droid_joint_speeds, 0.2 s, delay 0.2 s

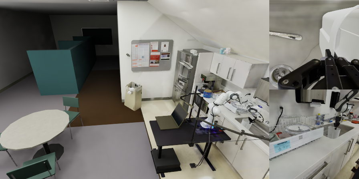R joints -3 25 -15 -110 16 131 -27, 591 -157 192, -3 10 -99, 3 99 10, 4. Camera -1537 -1760 1689, 11 90 -43, 99 -13 0

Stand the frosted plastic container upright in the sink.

[0.00, 0.04, 0.01, -0.01, 0.00, 0.05, 0.01, 1.00]
